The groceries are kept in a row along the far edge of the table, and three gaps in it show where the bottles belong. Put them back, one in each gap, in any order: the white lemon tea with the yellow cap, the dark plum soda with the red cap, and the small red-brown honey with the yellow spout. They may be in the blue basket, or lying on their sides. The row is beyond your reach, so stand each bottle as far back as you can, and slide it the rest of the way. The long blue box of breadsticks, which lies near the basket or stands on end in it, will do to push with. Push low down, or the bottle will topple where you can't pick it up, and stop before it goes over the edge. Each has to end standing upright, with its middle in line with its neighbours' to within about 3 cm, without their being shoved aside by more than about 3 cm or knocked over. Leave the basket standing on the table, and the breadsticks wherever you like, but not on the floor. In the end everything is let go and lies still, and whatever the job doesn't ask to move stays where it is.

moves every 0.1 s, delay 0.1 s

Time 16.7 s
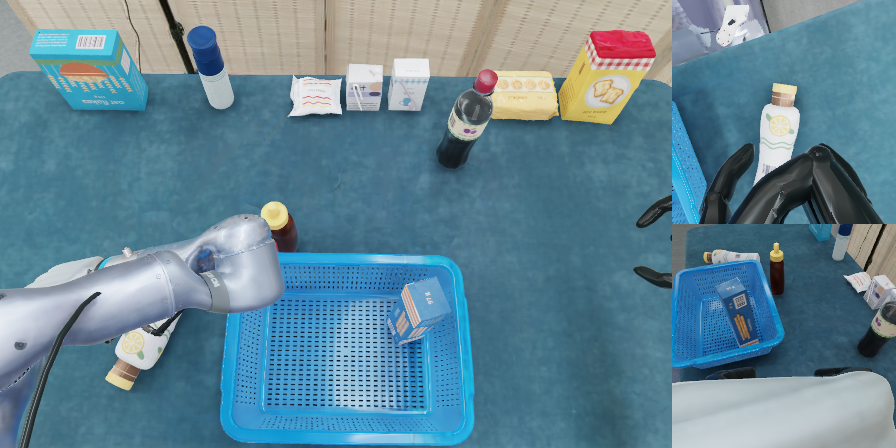C569 R588631293425562522528500596052e604550194 L421661274501599484404505526063e436589259

L501507498513469489518
L502508498513468490509
L503508499513468491500e481492496
L503508500512467491500e481491495
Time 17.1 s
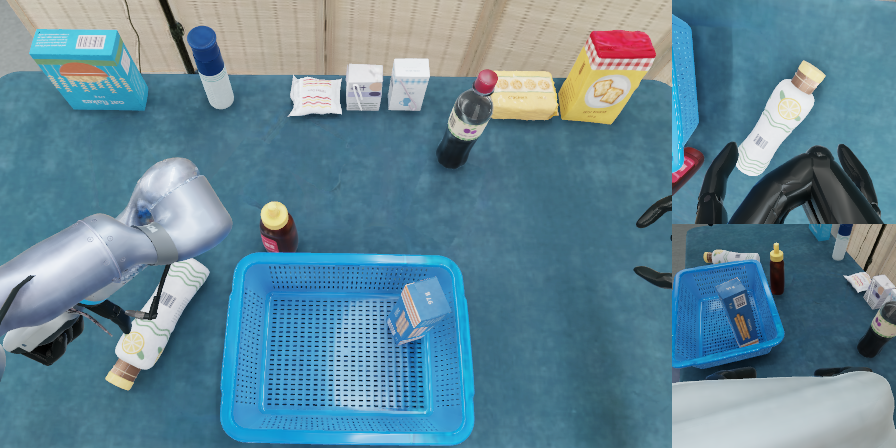C569 R588631293425562522528500596052e604550194 L422664273517598509403518484086e428587257

L503508500511467491500
L503508500510466492500
L505508501509466492500
L505508503508466492500
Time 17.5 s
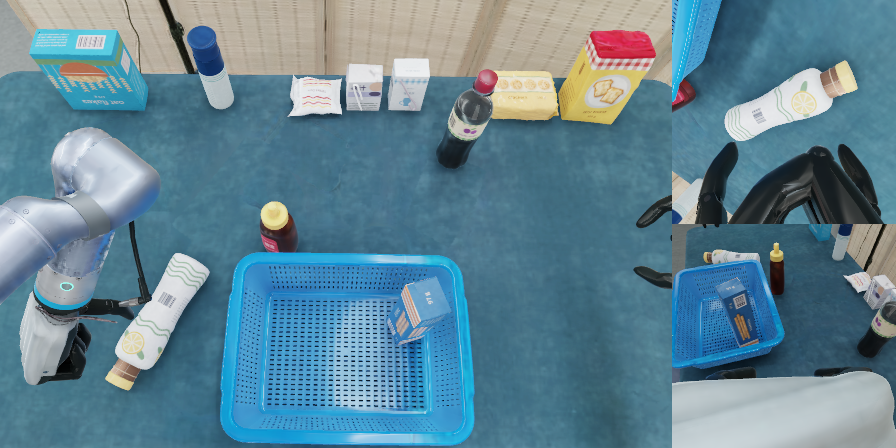C569 R588631293425562522528500596052e604550194 L423667274517593534424534445086e420586255

L504508503506466493500
L504508504506466493500
L505508505505465493500e482501490
L505507505504465493500e482502489
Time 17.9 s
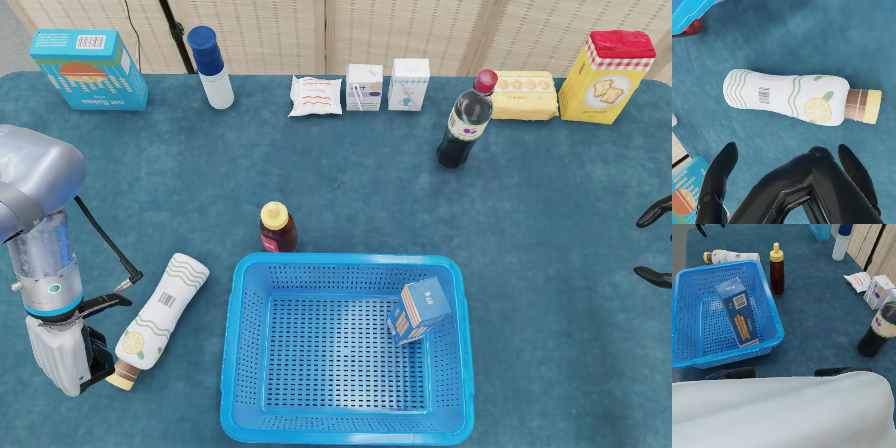C569 R588631293425562522528500596052e604550194 L425671275504588548462546420086e412588251

L505507506502465494500
L505507506501465493500
L505507507500465493500
L505507507499465493500
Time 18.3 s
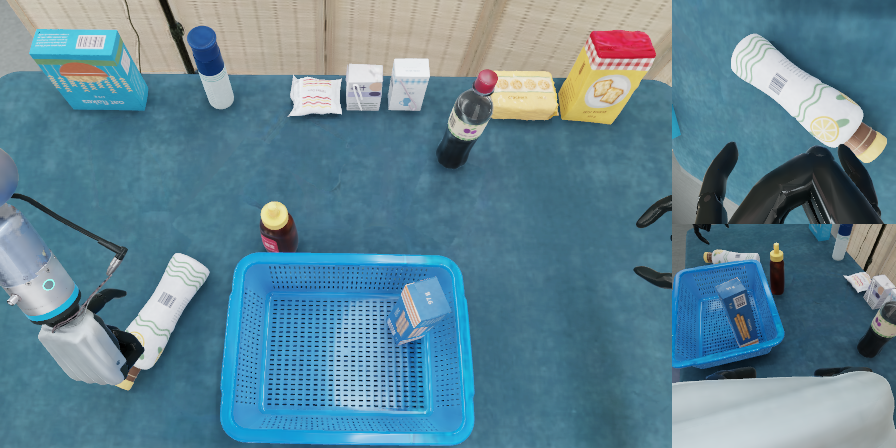C569 R588631293425562522528500596052e604550194 L426673278486587548510549413086e406590246

L505507507498465492500
L505507508497466491500
L504507508496466491500
L504507508495466491500
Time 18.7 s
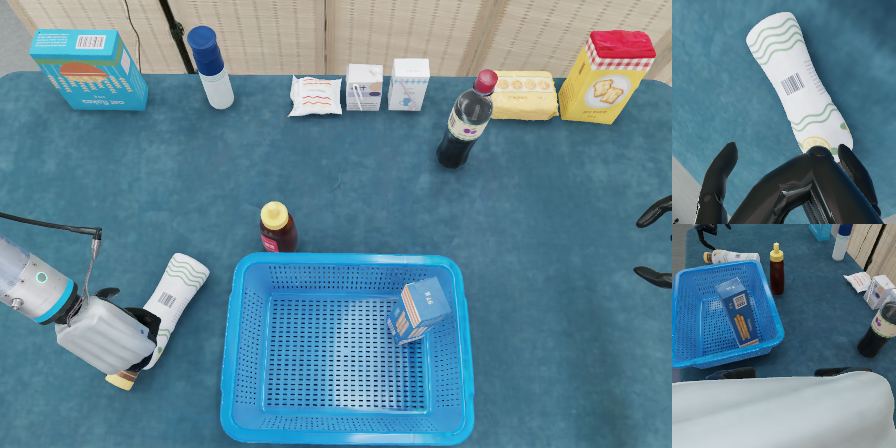C569 R588631293425562522528500596052e604550194 L428676281474591533555542428086e400595241

L503507507495470492500
L503507507495473493500
L502508504497483496500
L501509502499492498500
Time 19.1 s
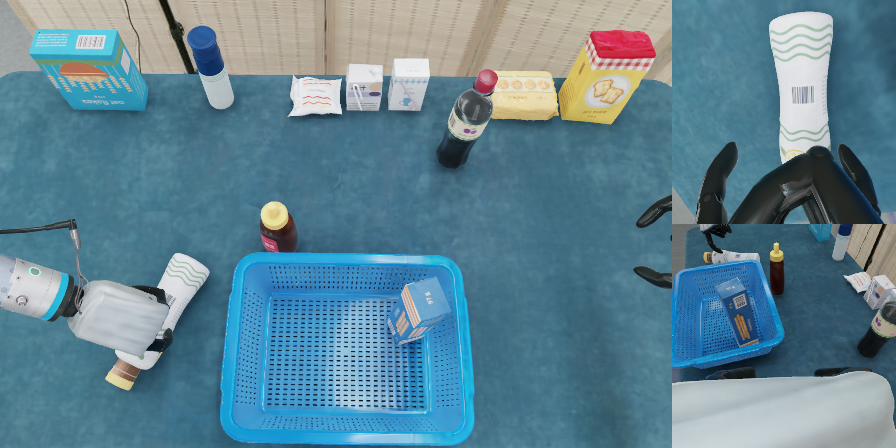C569 R588631293425562522528500596052e604550194 L429679283472595515583531454086e395599235

L501505500500497499500
L501502500e499506496
hold
hold
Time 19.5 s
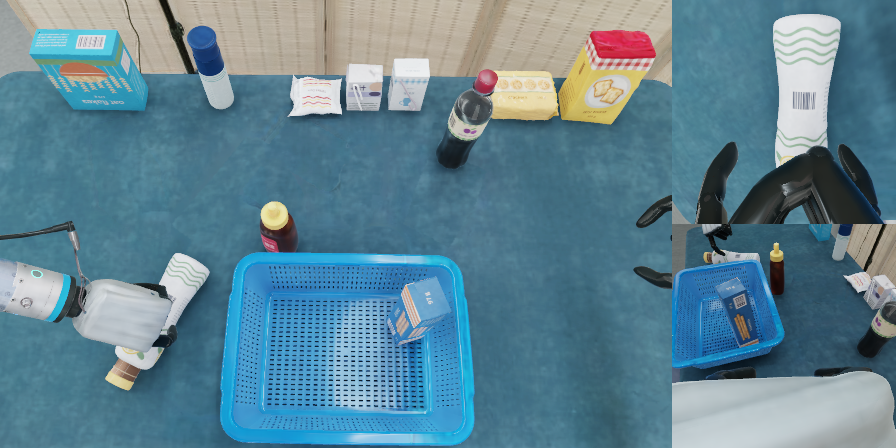C569 R588631293425562522528500596052e604550194 L429681284473595513586530459086e395601234

hold
hold
L500504500
L500508500
L500519500
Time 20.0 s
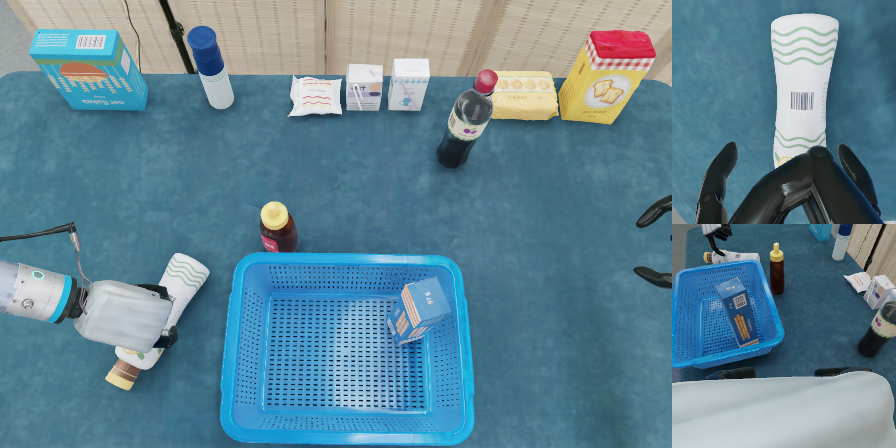C569 R588631293425562522528500596052e604550194 L429682284473595513586530459086e395603234

L500528500
L500531499
L500528500
L500520500
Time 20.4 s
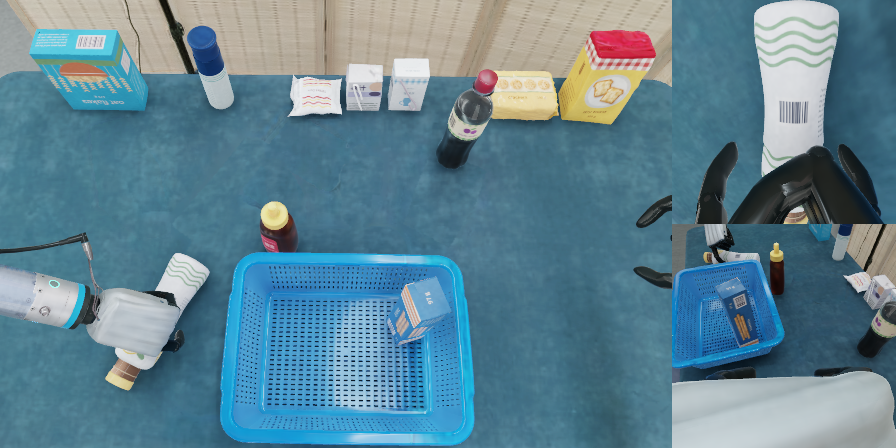C569 R588631293425562522528500596052e604550194 L429692284473595514586530459086e399607236

L501512499
L501507500
L500506499
L500503499
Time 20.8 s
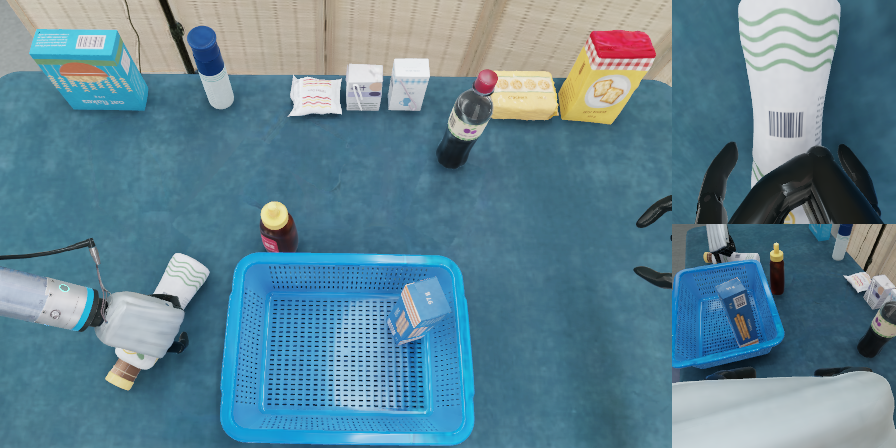C569 R588631293425562522528500596052e604550194 L429697284473595513586530459086e403610238

hold
hold
hold
L500501499500500501460
L500501500500500501460
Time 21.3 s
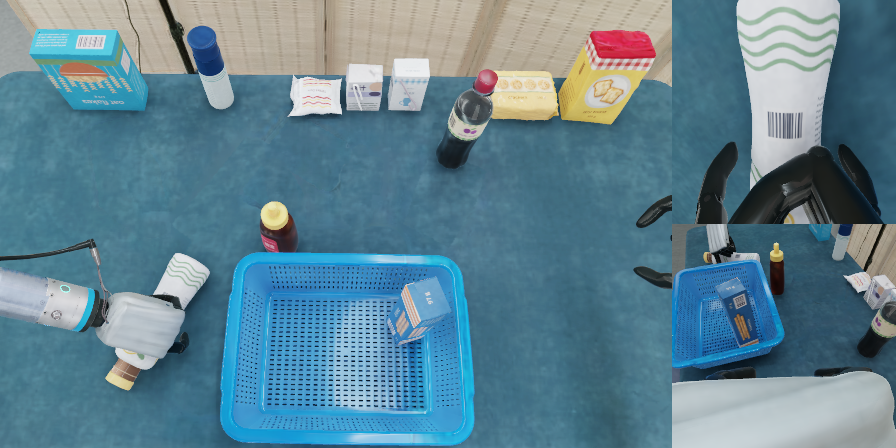C569 R588631293425562522528500596052e604550194 L429697284473595513586530459079e403611238

L498500500500500500460
L499500500500499500460
L500500500500499500460
L500500501500500500460
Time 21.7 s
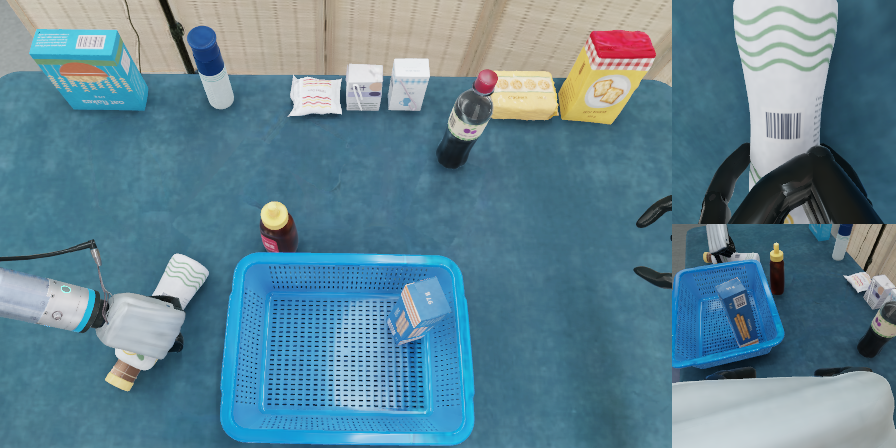C569 R588631293425562522528500596052e604550194 L429697283473595513586530459058e403611237

hold
hold
hold
hold
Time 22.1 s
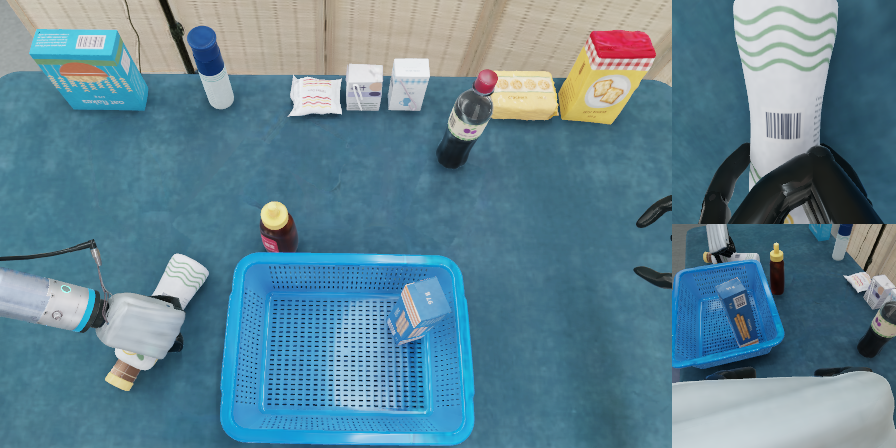C569 R588631293425562522528500596052e604550194 L429697283473595513586530459058e403610238

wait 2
L500497501
L501494501500499499490
L500483501496502503490
L500472501492505507490
L500469499490514515490
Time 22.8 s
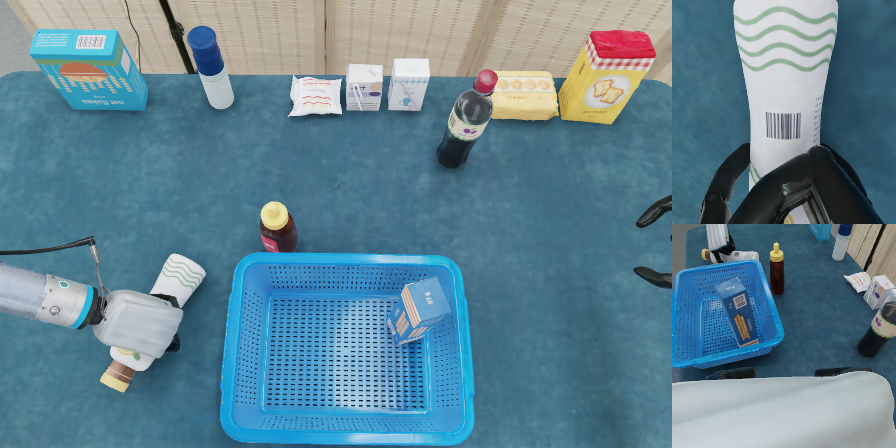C569 R588631293425562522528500596052e604550194 L428694283469595508585531457058e404608240

L496474494489520522490
L493478492489523525490
L492480493490523525490
L490482493491522526490
